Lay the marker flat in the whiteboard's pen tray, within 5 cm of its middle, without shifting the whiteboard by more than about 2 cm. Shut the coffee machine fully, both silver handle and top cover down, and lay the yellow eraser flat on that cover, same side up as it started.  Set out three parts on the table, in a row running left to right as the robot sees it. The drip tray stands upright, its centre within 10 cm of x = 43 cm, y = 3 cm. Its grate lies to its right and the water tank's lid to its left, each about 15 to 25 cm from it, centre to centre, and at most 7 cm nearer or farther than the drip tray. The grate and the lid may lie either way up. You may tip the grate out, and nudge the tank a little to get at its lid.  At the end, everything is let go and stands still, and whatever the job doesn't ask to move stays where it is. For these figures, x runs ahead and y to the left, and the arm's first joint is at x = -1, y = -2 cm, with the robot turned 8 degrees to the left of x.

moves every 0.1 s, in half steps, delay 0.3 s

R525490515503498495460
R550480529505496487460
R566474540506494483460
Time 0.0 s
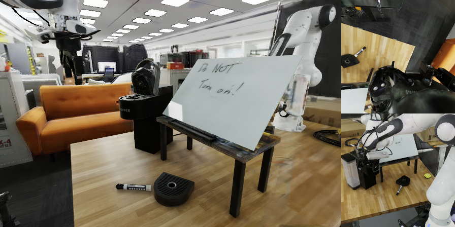C517 R407515410486597520427476564088e377413291

R579466545506494483460
R584462550506494485460
R589458554505492487460
R568470542502494490460
R579460547502492490460
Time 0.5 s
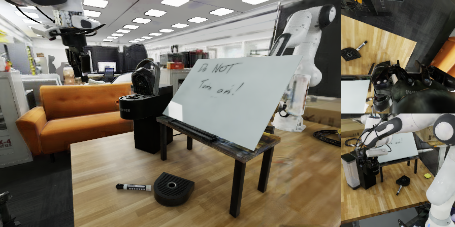C517 R414511414492597523425479563053e378413292

R590446552501492490469
R606430560501492488479
R618420563501492488488
R621418566499492487500
R621420566499490487500
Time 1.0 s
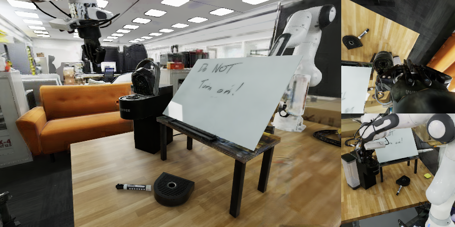C517 R428503423498596527422482560007e382414298

R610430561499490489500
R602442555499490489500
R595450549497492489500
R568468534496494491500
R570476532497492489500
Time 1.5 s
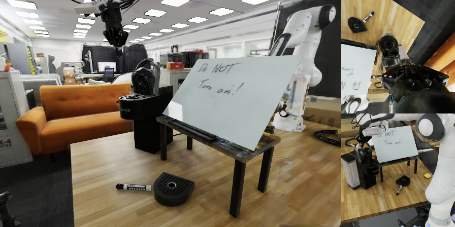C517 R448488434505595531420486558000e389416307

R576482532499490487500
R585484532500490485500
R572488525499492487500
R561500528499492487500
R550510529499492487500
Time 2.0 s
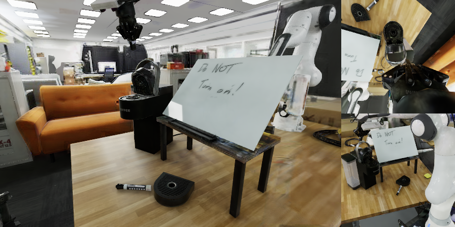C517 R460482441510594532417490555000e395420314

R544514530501494488500
R542514529501494488500
R537510526501494488500
R533506523501494488500
R532504521503494488500
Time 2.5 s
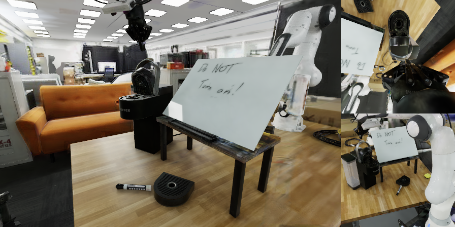C517 R469484446515593533416495553000e399423320

R529502518502494490500
R529502518501494490500
R527502515501496490500
R524500512500496492500
R518500509500496492500
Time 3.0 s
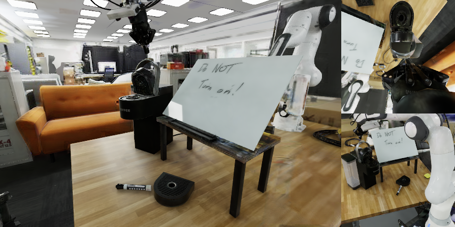C517 R472485449517592534415497552000e401425322

R516498508501496494500
R515496506501496494500
R513496505500496494500
R514496503500496494500
R511496505
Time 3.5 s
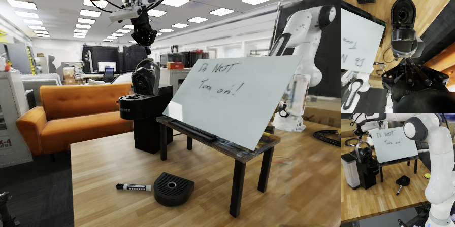C517 R474486450519592534414498552000e401426323

R507498504
R503500503
hold
hold
hold
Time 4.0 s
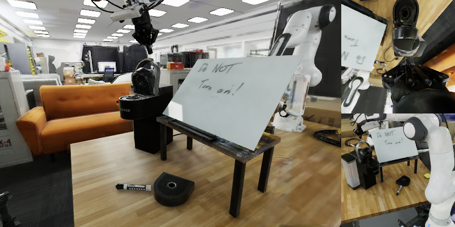C517 R476486450520592535414500550000e402426323

hold
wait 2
R510522517495502503500
R520542534492502506500
R526556544487502509500
R522578536485502511500
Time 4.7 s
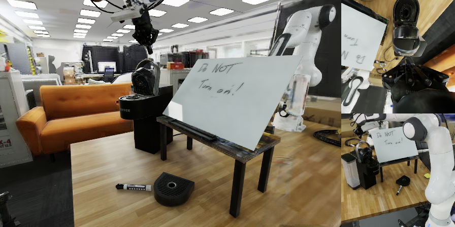C517 R476486451521591535413501550000e402427325

R516590525485502511500
R509568513488502507500
R489530479495502503500
R470492449502502499500
R465474442505502497500
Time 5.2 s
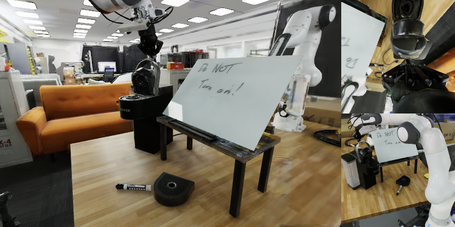C517 R479498456517594530413500550000e407433332

R451474417510502494500
R441480400514502493500
R443494401512502495500
R433510384512502495500
R427520374514504495500
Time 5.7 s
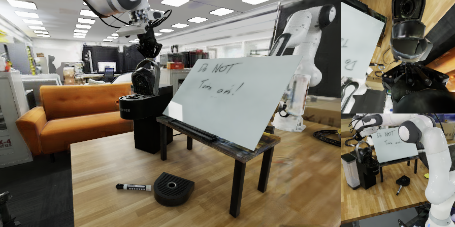C517 R478498455520592534413501550000e405431329

R433526384511504499500
R430542377511504499500
R429556374513504497500
R437556391511504499500
R437566389511504499500
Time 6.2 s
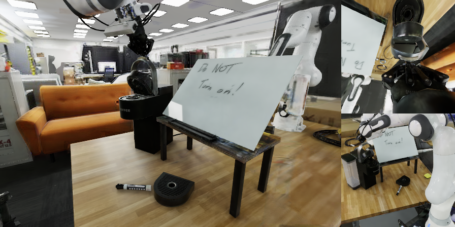C517 R472495444527585544413502550000e396420315

R439566392515504498500
R450554407513504497500
R453558410513504497500
R457556417514504495500
R462554424514504495500
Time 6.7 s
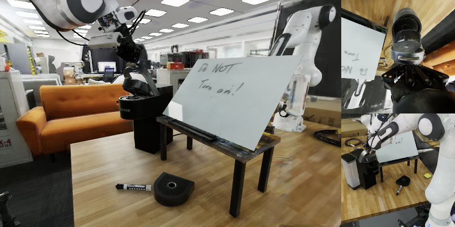C517 R464503432532579553413502550000e389416305

R469540436509504498500
R475534446506504500500
R478526455506504500500
R481524460506504500500
R483524463
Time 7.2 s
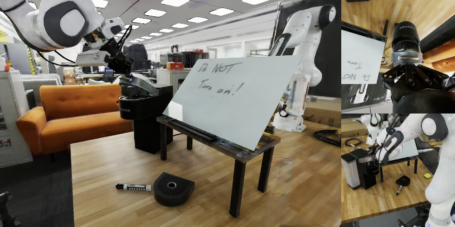C517 R459512423535573559413501550000e387415302

R486522465
R487520470502504500500
R488518472
R490520475504502499500
R492518475
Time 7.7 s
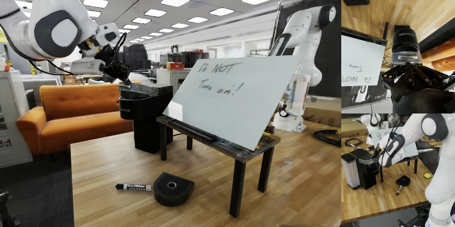C517 R457516419536571561413501550000e387415302

R495516478
R499512481
R500508484
R500506485
R500506485
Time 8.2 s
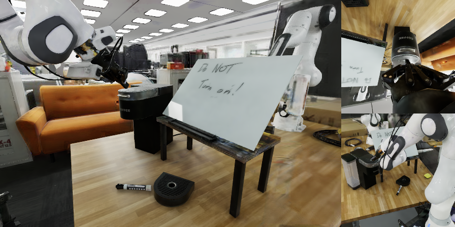C517 R455519417536569562413501550000e388415302

R499504487
R496502493
R495498497
R494496499
R496496499
